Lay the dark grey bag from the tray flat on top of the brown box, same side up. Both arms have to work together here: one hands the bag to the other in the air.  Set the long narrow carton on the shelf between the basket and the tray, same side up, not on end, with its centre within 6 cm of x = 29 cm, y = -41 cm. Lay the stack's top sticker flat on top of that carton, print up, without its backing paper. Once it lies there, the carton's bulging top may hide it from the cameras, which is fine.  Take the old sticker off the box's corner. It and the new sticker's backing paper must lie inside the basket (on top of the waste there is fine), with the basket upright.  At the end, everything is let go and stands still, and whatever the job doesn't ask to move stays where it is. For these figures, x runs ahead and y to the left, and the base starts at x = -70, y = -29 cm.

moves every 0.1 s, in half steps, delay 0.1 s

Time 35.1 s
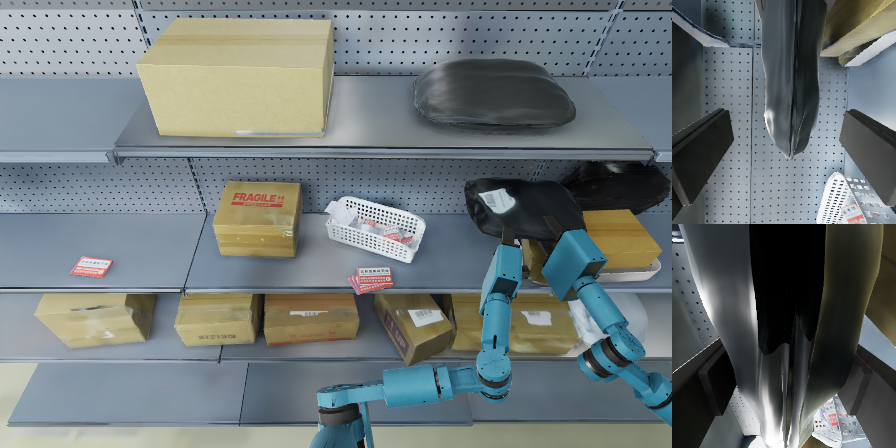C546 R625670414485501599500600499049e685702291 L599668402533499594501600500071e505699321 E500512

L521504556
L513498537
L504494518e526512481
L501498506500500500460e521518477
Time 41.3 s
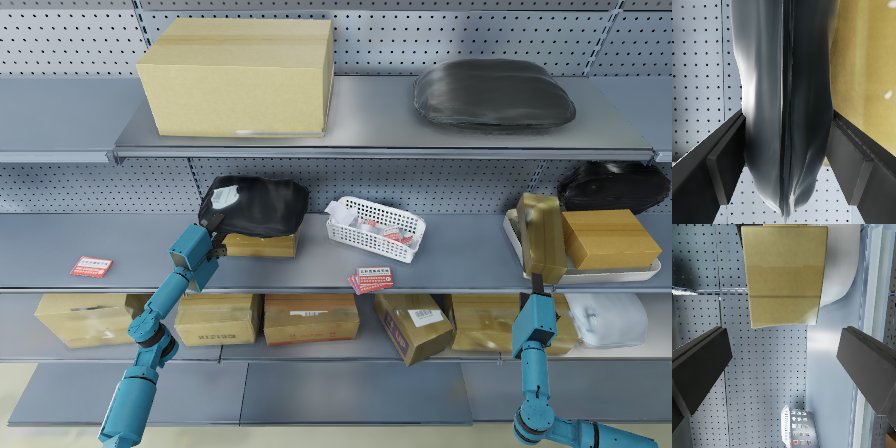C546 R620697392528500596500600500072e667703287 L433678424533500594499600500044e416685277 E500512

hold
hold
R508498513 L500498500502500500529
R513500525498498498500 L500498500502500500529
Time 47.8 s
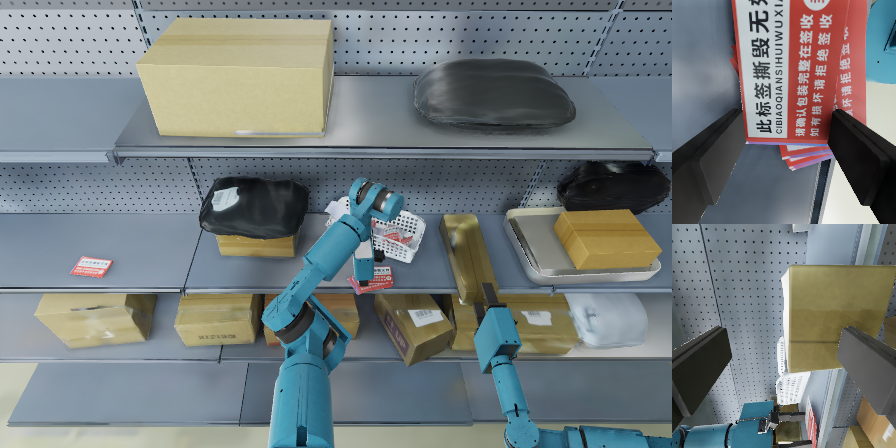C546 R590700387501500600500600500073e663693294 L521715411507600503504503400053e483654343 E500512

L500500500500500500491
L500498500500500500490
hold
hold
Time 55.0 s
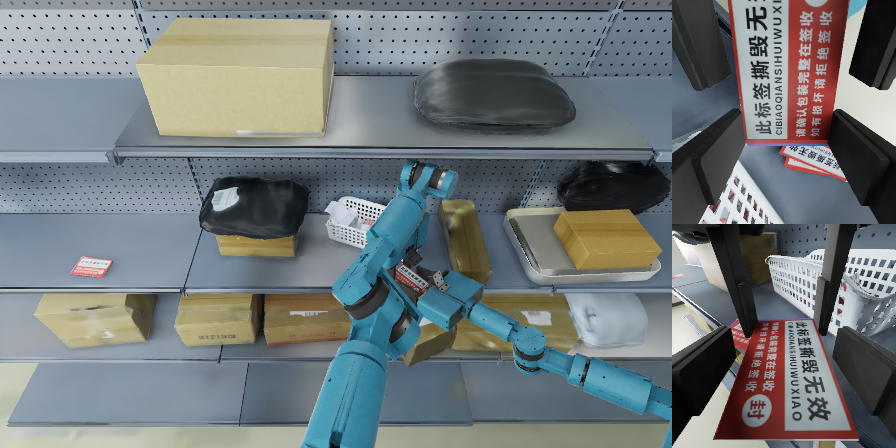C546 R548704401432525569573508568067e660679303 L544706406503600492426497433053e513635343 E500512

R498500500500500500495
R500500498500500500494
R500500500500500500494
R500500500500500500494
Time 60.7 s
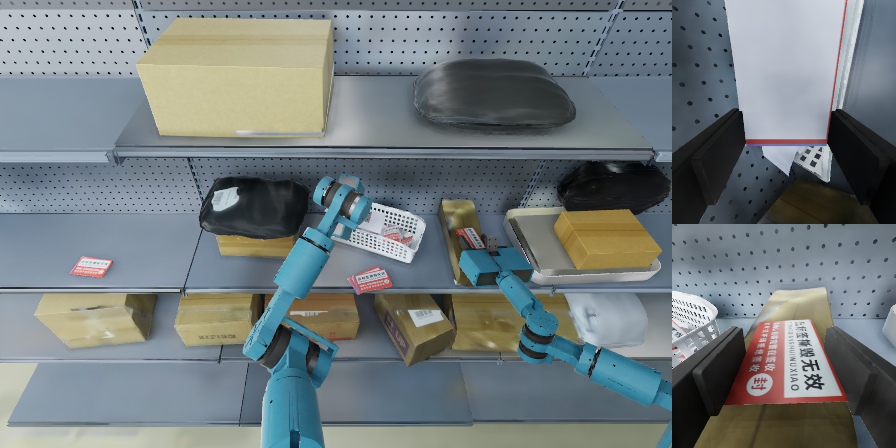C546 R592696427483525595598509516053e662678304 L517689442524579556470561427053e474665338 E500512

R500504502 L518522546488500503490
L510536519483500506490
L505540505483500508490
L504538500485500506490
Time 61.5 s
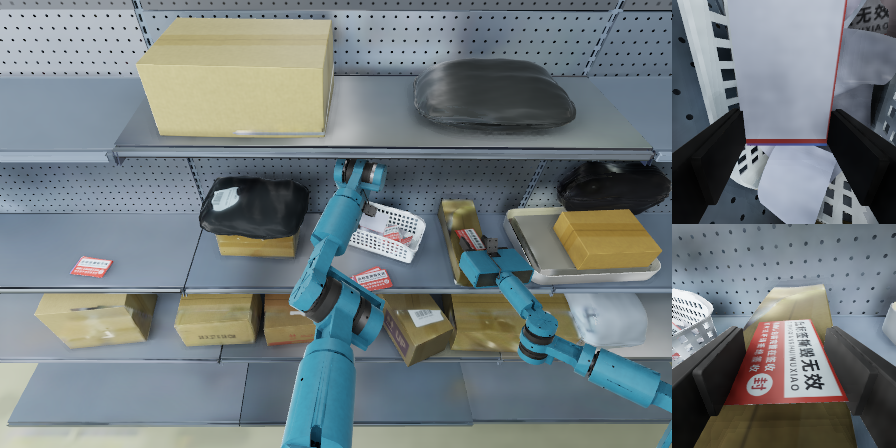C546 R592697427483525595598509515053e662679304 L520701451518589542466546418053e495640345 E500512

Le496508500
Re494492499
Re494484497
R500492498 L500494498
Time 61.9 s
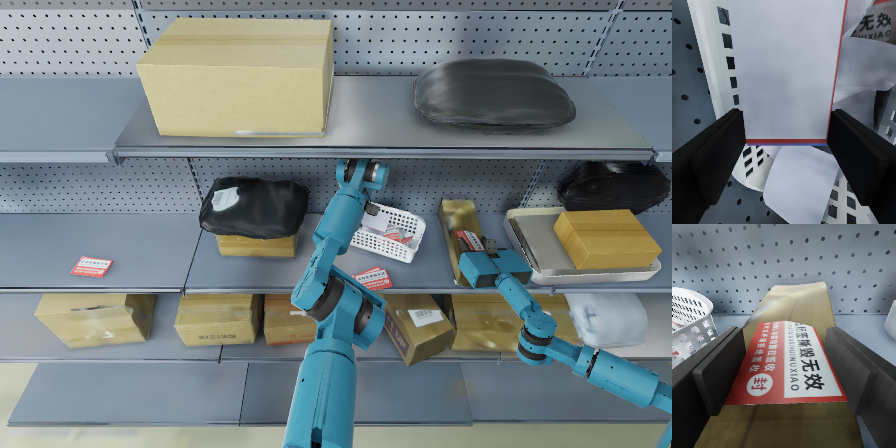C546 R592698427483525595598509515053e662680304 L522700452518588543465547419053e496640345 E500512

hold
hold
hold
hold
R500500500500502500514 L500500500500500500514
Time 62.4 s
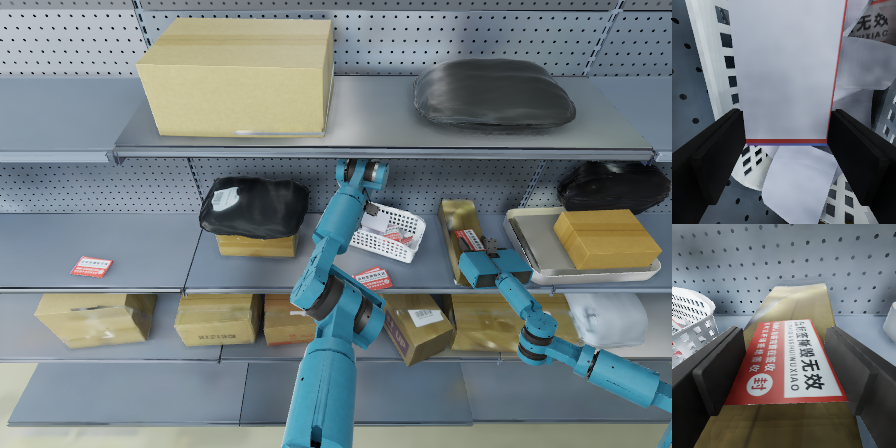C546 R592698427483525595598508516053e662679304 L522700451518589542465546418053e496639345 E500512

R500500500500502500511 L500498500500500500509
hold
hold
hold
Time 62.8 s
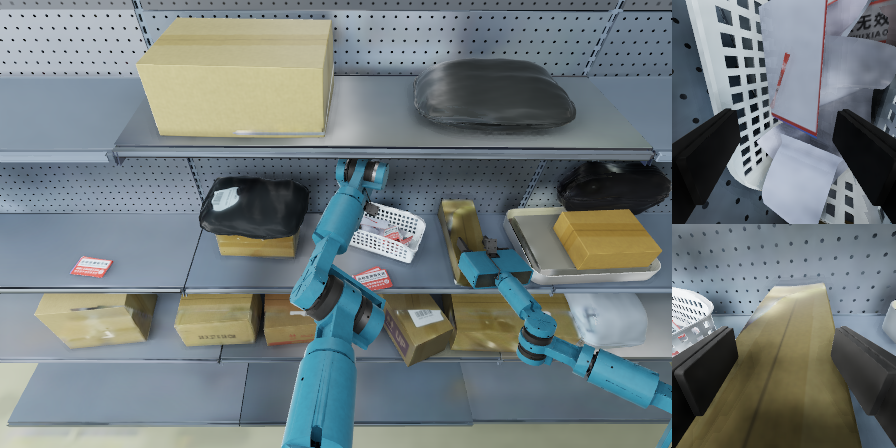C546 R592698427484525595599508515064e662679304 L522700451518589542465546418062e495640345 E500512

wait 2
R500486496 L500486498506500497500
R499472494 L498472496511500495500
R498460472 L488456485517500492500
R498454452 L487434477525500489500
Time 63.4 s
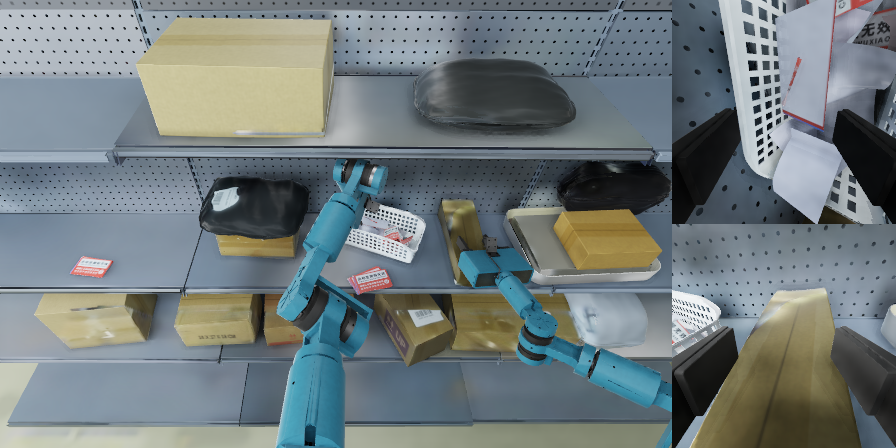C546 R591694425484525595599508515064e663679304 L522694451521585548467553422062e487649343 E500512

R498466420 L473456449517500494500
R496478392 L462480422508500499500
R494488400 L459488410
R494492418e509540475 L456494407e441560461
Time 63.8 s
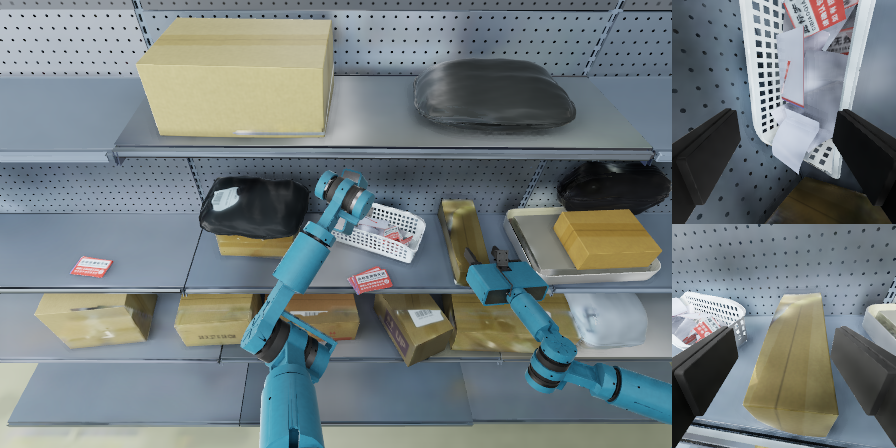C546 R590687407484525595599508515064e670683303 L516685438524579557469562428062e471665337 E500512

R498494450e502528482 L467498432e462542470
R499498474 L481500458
R501498492 L489498479
L495498493
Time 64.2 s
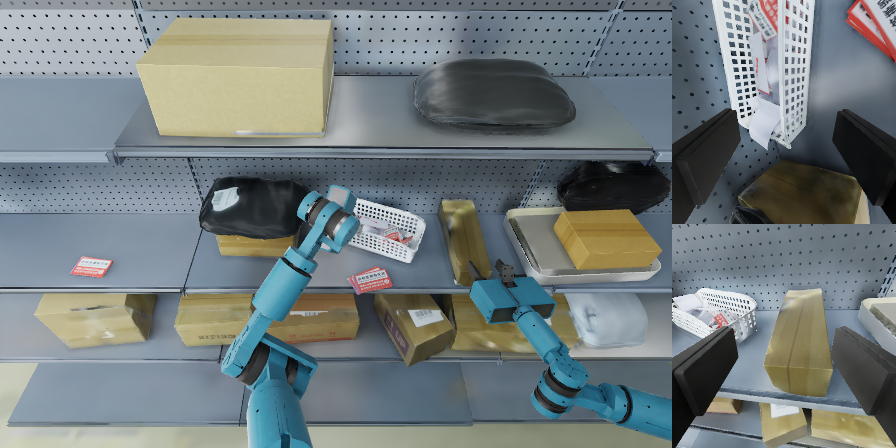C546 R589686398483525595598509515064e671688300 L510684426524578557469562428062e463673332 E500512

hold
hold
hold
hold
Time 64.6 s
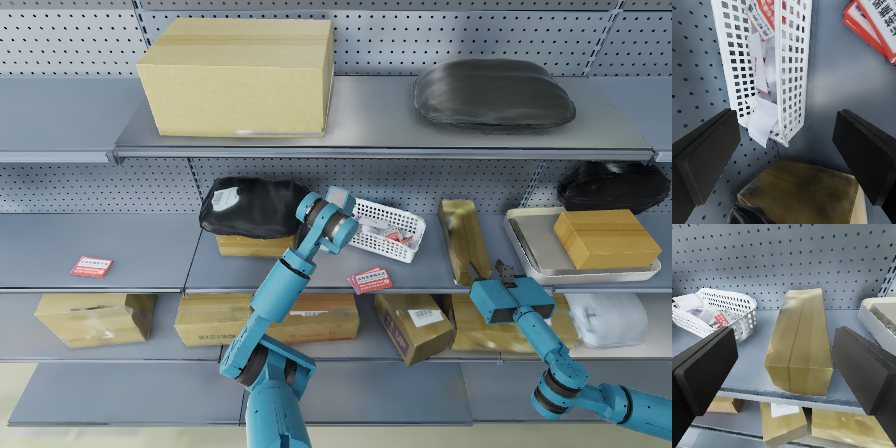C546 R589686397483525595598509515064e671688300 L510684425524578557469562428062e462673331 E500512

hold
hold
hold
hold
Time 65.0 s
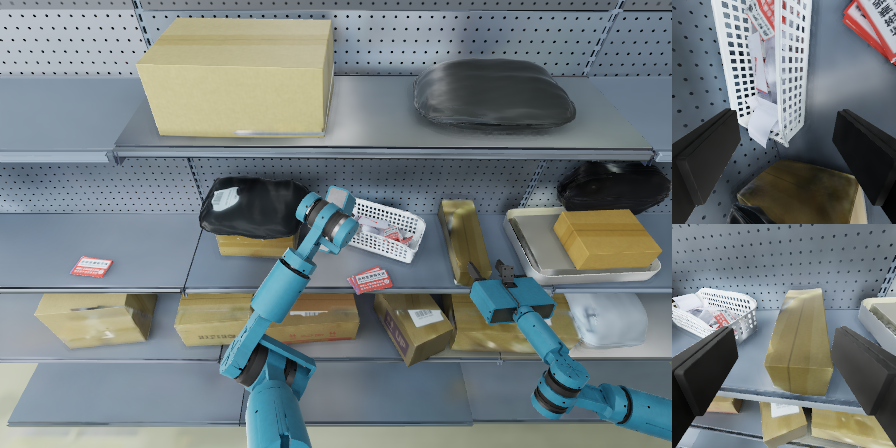C546 R589686397483525595598509515064e671688300 L510684425524578557469562428062e462673331 E500512

hold
hold
hold
hold
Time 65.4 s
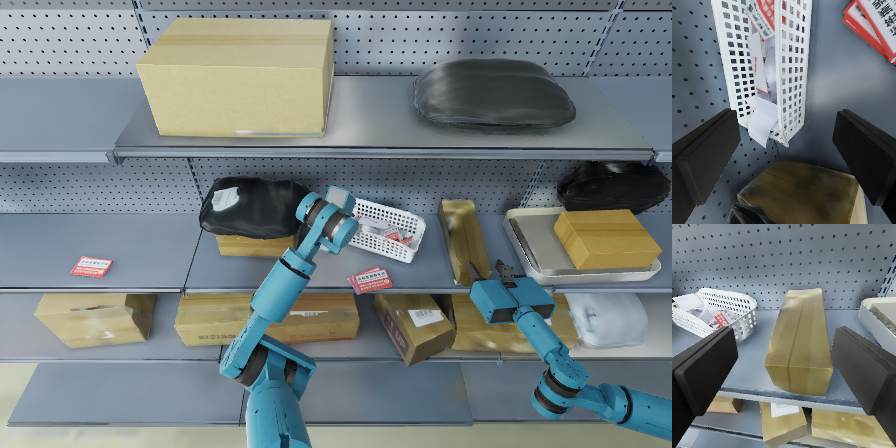C546 R589686397483525595598509515064e671688300 L510684425524578557469562428062e462673331 E500512

hold
hold
hold
hold
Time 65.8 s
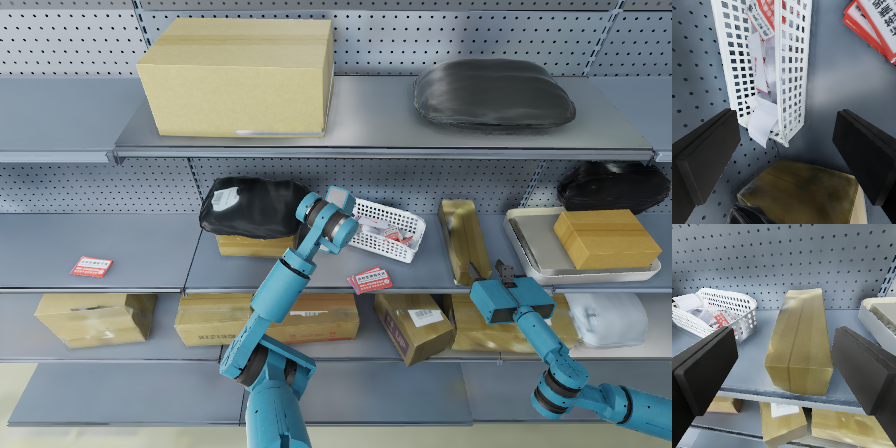C546 R589686397483525595598509515064e671688300 L510684425524578557469562428062e462673331 E500512

done
